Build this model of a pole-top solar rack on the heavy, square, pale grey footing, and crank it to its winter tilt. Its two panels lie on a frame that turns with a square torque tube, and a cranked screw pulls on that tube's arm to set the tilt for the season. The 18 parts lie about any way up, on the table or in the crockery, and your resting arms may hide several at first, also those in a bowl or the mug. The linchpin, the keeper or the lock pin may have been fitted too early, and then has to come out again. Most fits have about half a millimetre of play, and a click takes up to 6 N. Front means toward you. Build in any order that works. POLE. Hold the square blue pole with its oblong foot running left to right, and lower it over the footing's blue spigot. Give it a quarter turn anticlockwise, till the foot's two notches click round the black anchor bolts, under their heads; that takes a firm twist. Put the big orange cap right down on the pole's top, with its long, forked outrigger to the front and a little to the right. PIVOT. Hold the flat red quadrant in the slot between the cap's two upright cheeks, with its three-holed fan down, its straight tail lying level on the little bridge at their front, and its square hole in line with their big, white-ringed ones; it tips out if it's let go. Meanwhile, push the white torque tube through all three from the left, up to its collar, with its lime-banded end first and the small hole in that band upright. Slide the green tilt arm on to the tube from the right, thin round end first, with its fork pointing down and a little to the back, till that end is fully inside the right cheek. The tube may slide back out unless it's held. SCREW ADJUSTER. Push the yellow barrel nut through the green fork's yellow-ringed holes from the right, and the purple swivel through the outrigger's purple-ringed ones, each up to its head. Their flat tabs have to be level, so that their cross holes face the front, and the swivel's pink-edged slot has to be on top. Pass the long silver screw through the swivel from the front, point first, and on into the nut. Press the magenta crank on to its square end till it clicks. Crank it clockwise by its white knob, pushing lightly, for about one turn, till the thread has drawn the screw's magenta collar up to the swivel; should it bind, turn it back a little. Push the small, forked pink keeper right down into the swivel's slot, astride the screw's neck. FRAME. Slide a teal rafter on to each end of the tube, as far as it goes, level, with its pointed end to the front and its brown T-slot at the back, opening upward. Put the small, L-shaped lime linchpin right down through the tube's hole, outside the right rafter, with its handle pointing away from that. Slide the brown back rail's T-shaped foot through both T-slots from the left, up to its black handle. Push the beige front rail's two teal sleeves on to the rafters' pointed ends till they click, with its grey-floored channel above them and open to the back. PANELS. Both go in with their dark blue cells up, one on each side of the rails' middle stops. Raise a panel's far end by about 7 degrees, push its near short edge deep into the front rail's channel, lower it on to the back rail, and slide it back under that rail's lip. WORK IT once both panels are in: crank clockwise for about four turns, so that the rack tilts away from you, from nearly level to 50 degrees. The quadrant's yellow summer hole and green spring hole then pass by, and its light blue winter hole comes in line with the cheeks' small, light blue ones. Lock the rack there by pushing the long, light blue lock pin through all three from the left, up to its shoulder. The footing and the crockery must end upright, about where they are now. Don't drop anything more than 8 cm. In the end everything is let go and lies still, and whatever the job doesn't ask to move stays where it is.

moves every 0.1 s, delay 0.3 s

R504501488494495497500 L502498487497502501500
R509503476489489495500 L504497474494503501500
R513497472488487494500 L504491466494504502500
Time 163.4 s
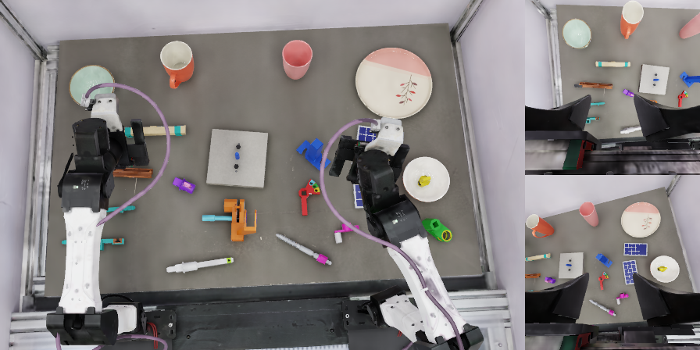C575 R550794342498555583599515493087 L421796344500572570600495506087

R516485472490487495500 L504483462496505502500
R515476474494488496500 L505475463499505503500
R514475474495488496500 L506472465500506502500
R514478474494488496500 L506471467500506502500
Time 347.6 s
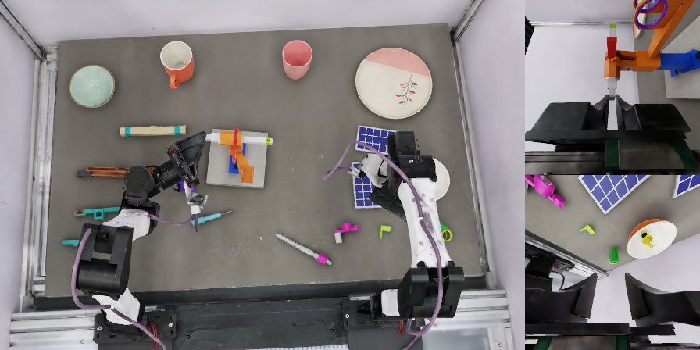C575 R590830320517599500553491584054 L464817357586498552500600502013

R522515495498498499500
R515518494497498500500
R513521491496500500500
R512517491496501500500
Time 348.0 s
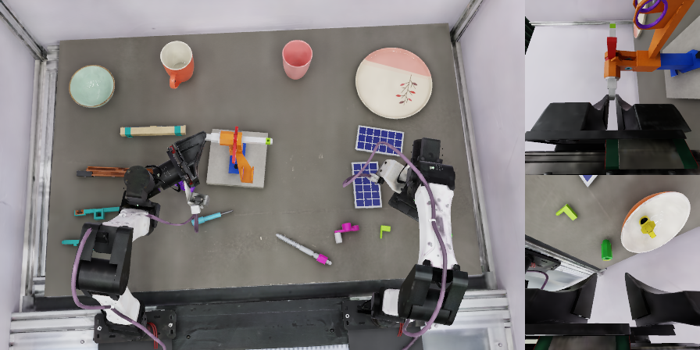C575 R601834319519598502552488584054 L464817357586498552500600502013

R508514490495501501500
R505512488494501501500
R503512485492501502500
R502513484492502502500
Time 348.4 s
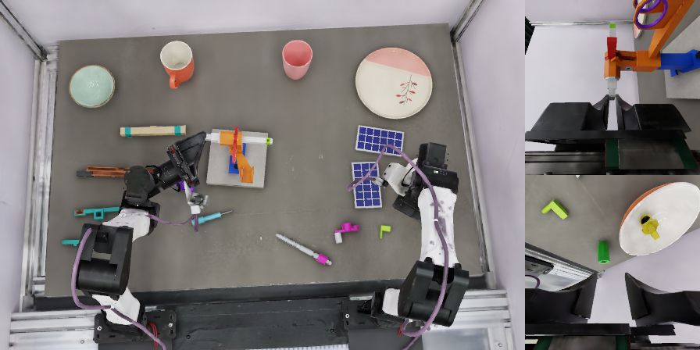C575 R604839319520598503552487584054 L464817357586498552500600502013

R502513483491502502500
R501513483491502502500
R501512483491502502500
R501510485491502502500
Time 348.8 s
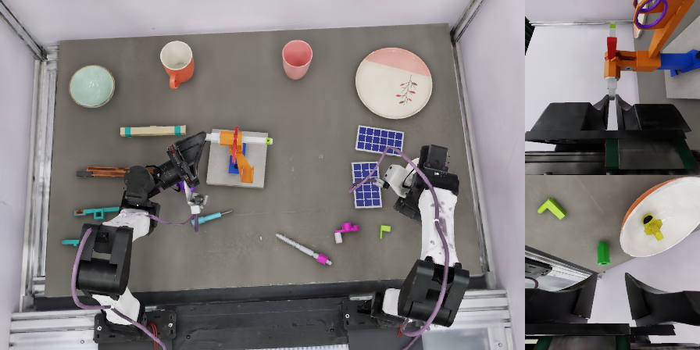C575 R604841318520598502553488584054 L464817357586498552500600502013

R501509486492501502500
R501508487492501502500
R501507487492501502500
R501507487492501502500
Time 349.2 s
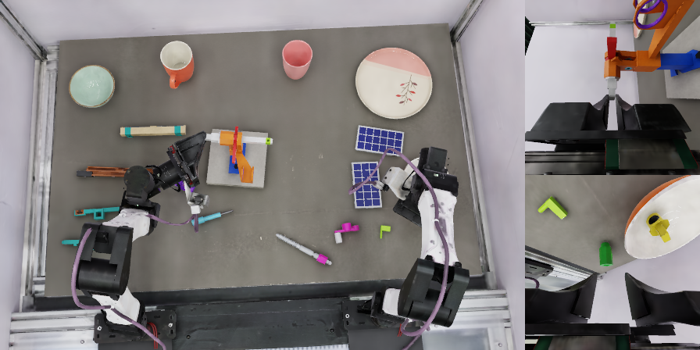C575 R604842317519598501553489584054 L464817357586498552500600502013

R501507488492501502500
R500506488493501502500
R499503490494500501500
R499500493497500501500
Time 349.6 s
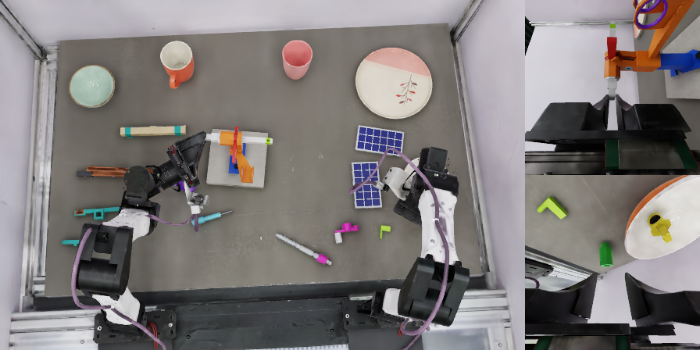C575 R605843316519598499554490584054 L464817357586498552500600502013

R499500495
R499500497
hold
hold
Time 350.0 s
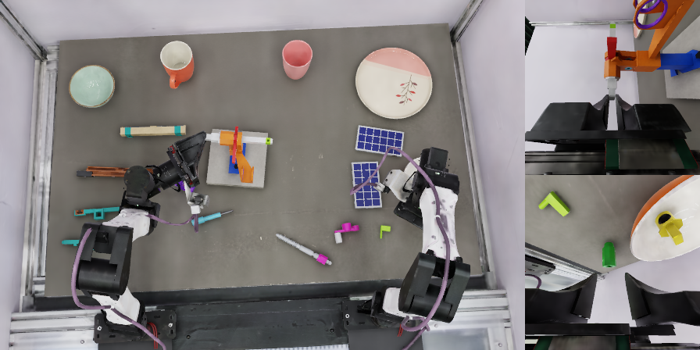C575 R605844314518598495554494584054 L464817357586498552500600502013

hold
hold
hold
R501503502501498500500
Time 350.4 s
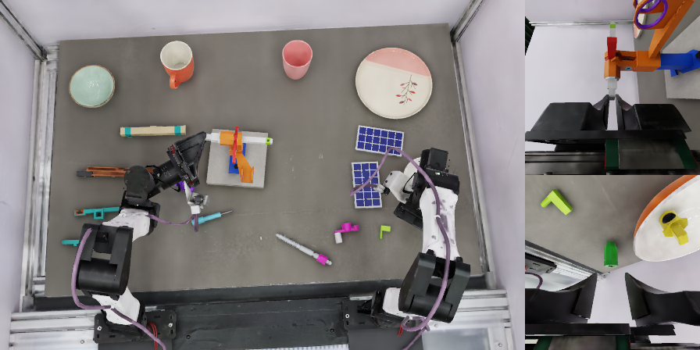C575 R605844313518598494554495584054 L464817357586498552500600502013

R503507503502496499500
R504510502502496499500
R505511503503496499500
R506510506504497499500
R506510508505498498500
R506510508505499498500
R505510508504499499500
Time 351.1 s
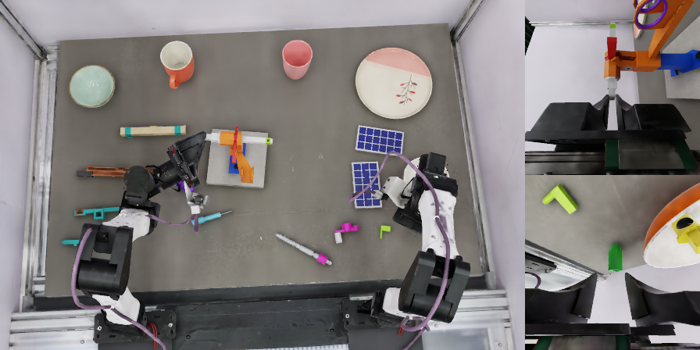C575 R605848311517598492551498586054 L464817357586498552500600502013

R506508508504500499500
R505507507503500499500
R504509505
R503510503500500500500
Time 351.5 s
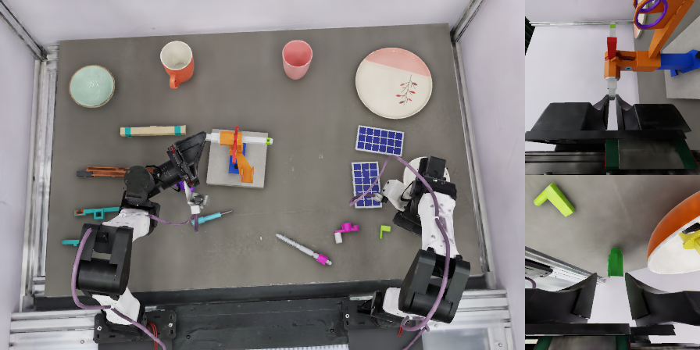C575 R605851311518598494550496586054 L464817357586498552500600502013

R503508503
R503505505
R502503505
R502502505
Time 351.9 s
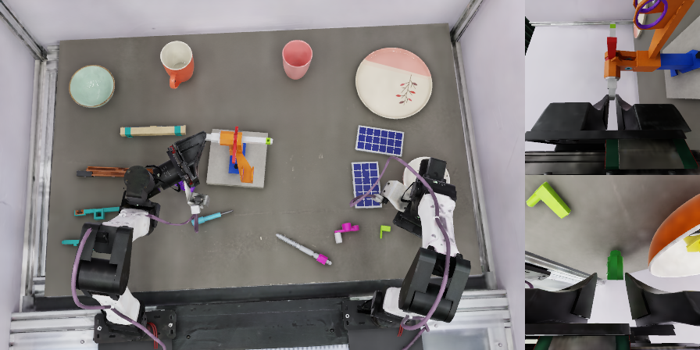C575 R606853311518598494550496586054 L464817357586498552500600502013

R502502505
R502502505
R502502504
R502501503
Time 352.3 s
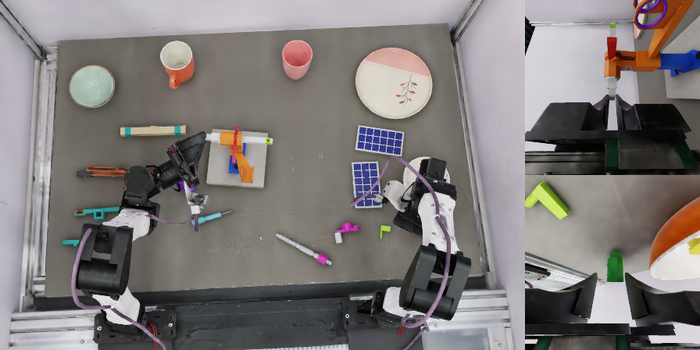C575 R606853311518598493550497586054 L464817357586498552500600502013

R501500502
hold
hold
hold
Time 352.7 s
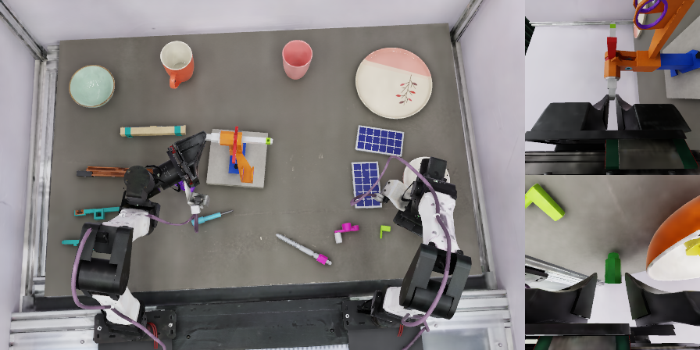C575 R607854312518598494550496586054 L464817357586498552500600502013

R500500500500500500460
R500500500500500500460
R500500500500500500460
R500500500500500500469
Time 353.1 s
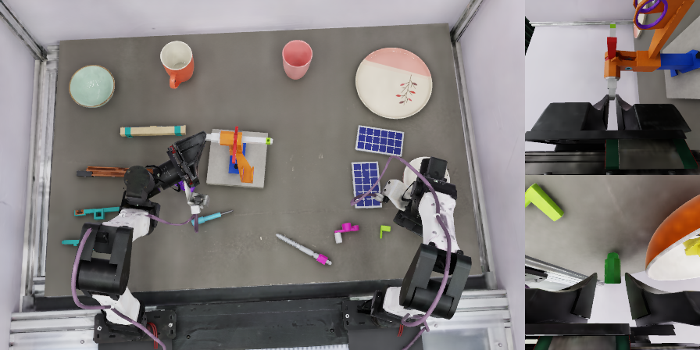C575 R607854312518598494550496586049 L464817357586498552500600502013

R500500500500500500469
R500500500500500500469
hold
hold
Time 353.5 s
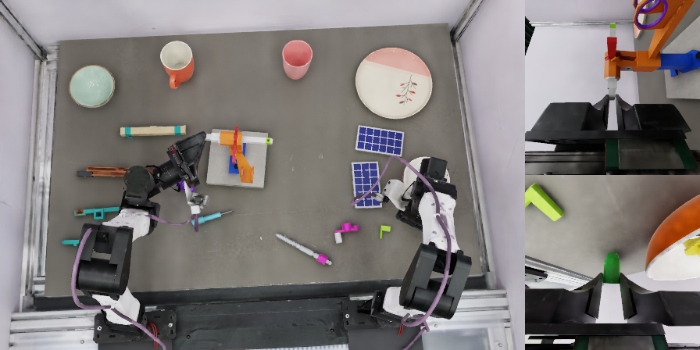C575 R607854312518598494550496586031 L464817357586498552500600502013

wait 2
R495483492497500503490
R490467485493499506490
R480456496499496510490
R472448510506494513490
R464455520512491516490
R459465523514489517490
R466479515509491514490
R465482515509491514490
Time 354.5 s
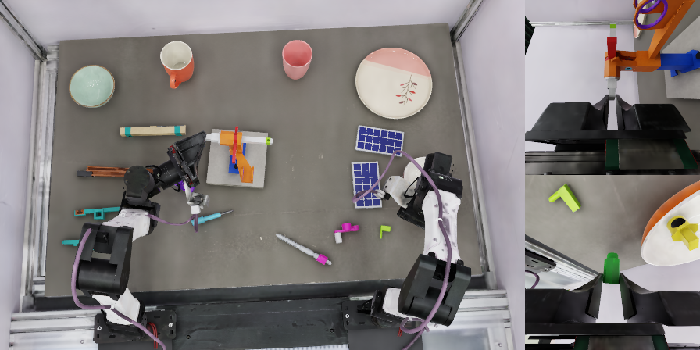C575 R603842314510599498548497588031 L464817357586498552500600502013

R465480518510491515490
R459476523513489517490
R456474526516489518490
R454473526516488519490
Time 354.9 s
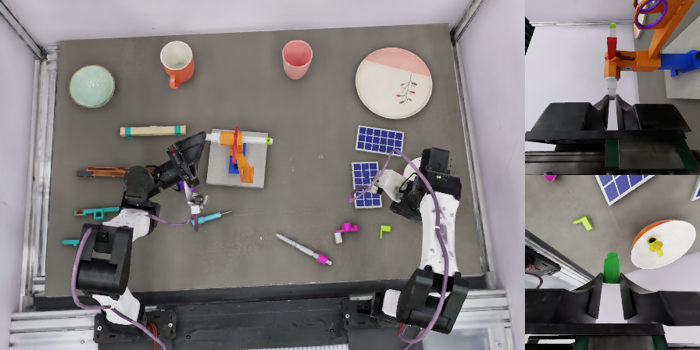C575 R594838318497600505541497591031 L464817357586498552500600502013

R454473526516488519490
R453473527516488519490
R453473527517488520490
R452472529518488520490
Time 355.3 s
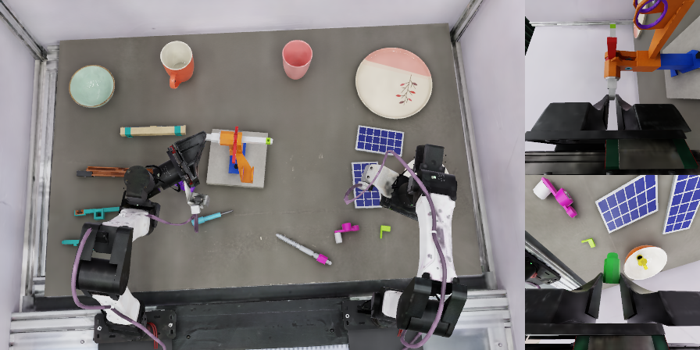C575 R583834323481597514533493594031 L464817357586498552500600502013

R453470531519487520490
R452468533520487520490
R452467533520487521490
R451467532521487521490
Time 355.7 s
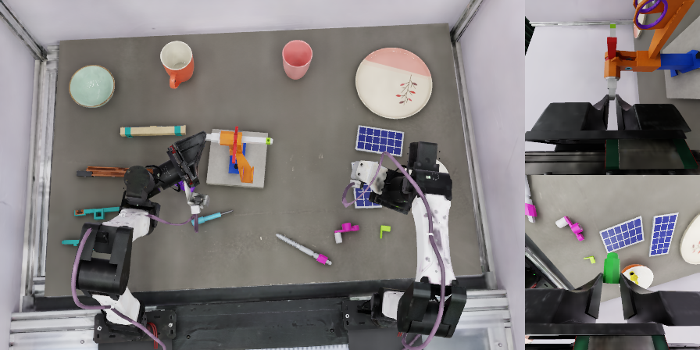C575 R573832327467592519526490596031 L464817357586498552500600502013

R451466532521487521490
R450466532521486521490
R450466531520486522490
R450467530519486522490
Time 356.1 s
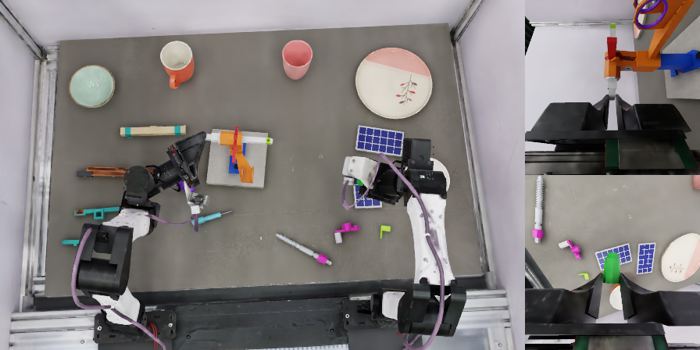C575 R561827334449582526518481596031 L464817357586498552500600502013

R450469529519486522490
R450471528518486522490
R451471527518487522490
R451475525515488522490
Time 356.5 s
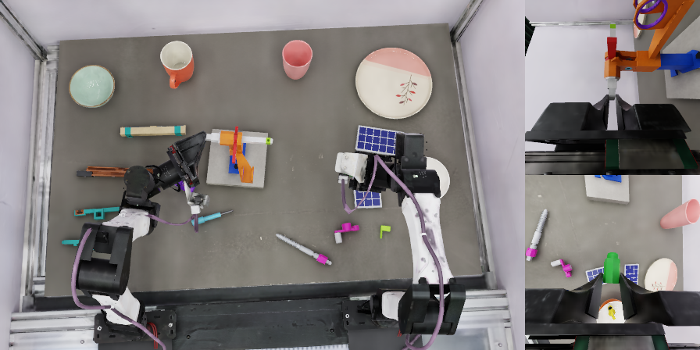C575 R549822341434568530511469594031 L464817357586498552500600502013

R451479525512490520490
R449484526508493516490
R449487525506496512490
R457488520504498509490
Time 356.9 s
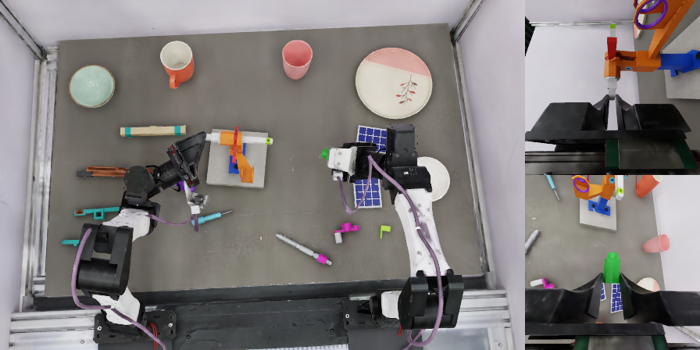C575 R538818349421553531508458591031 L464817357586498552500600502013

R464488516503500507490
R471488513503501505490
R474489512504501504490
R476489511504500504490
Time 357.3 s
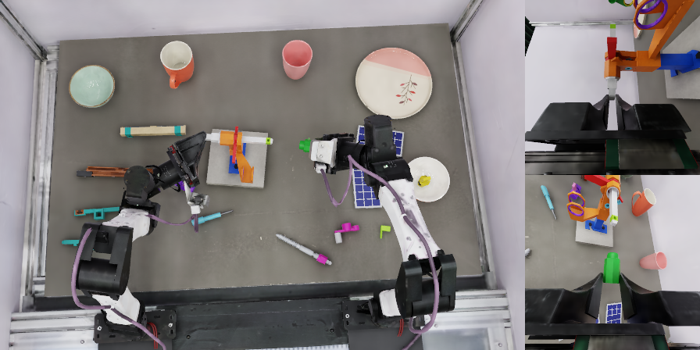C575 R525820353417548528507458591031 L464817357586498552500600502013

R479488508504500503490
R482488506503499503490
R483486504503498503490
R483486504503498504490
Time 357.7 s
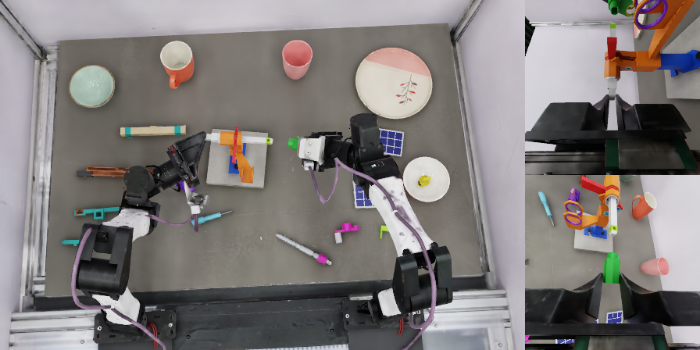C575 R519821354417548528507459591031 L464817357586498552500600502013

R483485504504498504490
R482484504504498504490
R485483505504498504490
R488483506504499504490
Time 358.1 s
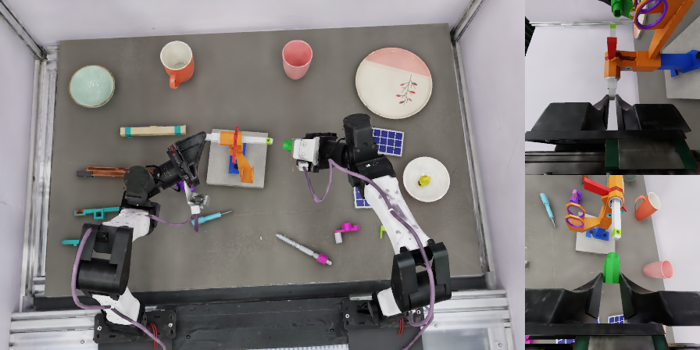C575 R517823353417549526506460592031 L464817357586498552500600502013

R490483507504499504490
R491482507505499504490
R491481507505499504490
R491481507505499504490
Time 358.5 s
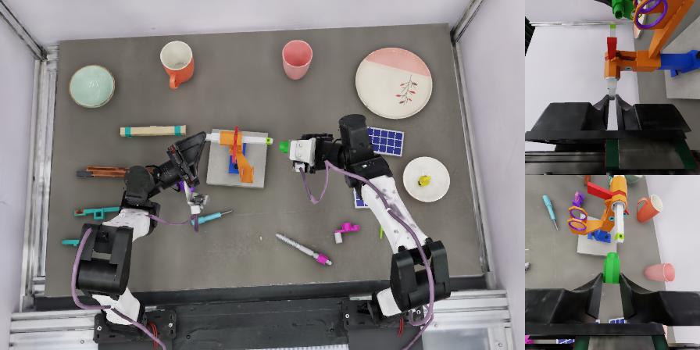C575 R515823353416549525505461592031 L464817357586498552500600502013

R491482506504499503490
R493486504503499503490
R496493501
hold
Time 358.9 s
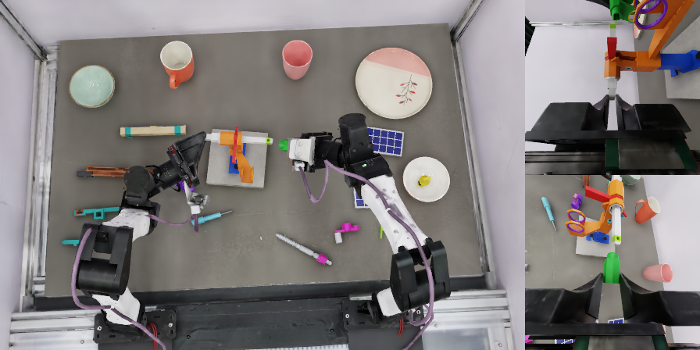C575 R514820354416547526505458591031 L464817357586498552500600502013

R500501498
R500501497
R500501498
R500502498
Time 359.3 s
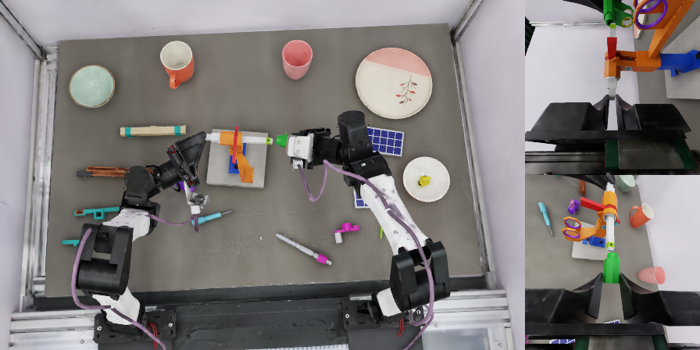C575 R513818355415545527506457590031 L464817357586498552500600502013

R501502498
R501502499
R501502499
R501502499
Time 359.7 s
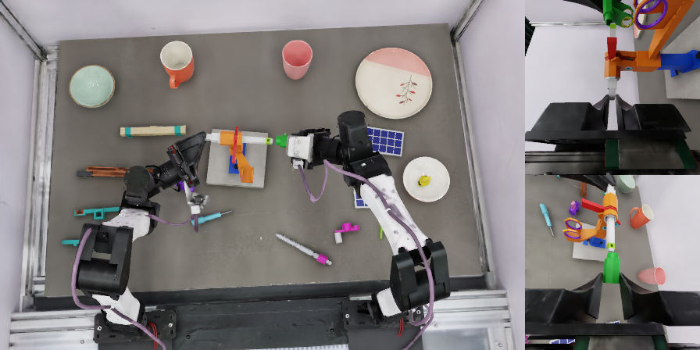C575 R513818355414544526506457590031 L464817357586498552500600502013

R501502499
R501502500501499500490
R502502502503498500490
R501503502504498501490
R500505502505497501490
R500506502505496501490
R500507503505496500490
R499508502504496500490
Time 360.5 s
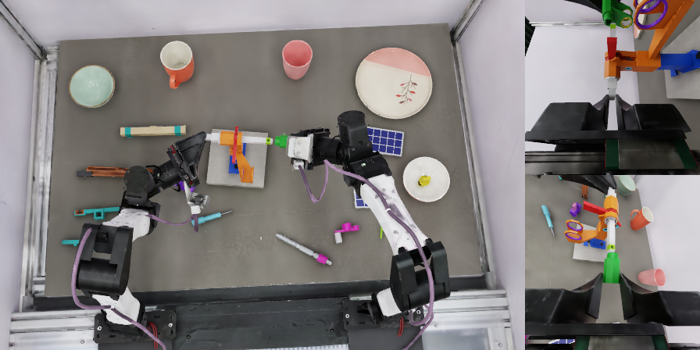C575 R512818355413543525505456590031 L464817357586498552500600502013

R498510501503497500490
R499509500502498500490
R499507500
R500506500
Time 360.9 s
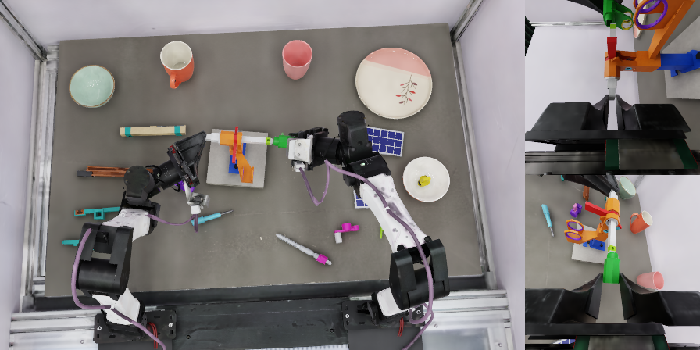C575 R511818355412541524502454589031 L464817357586498552500600502013

R500505500
R501506500
R501506500
R501506500
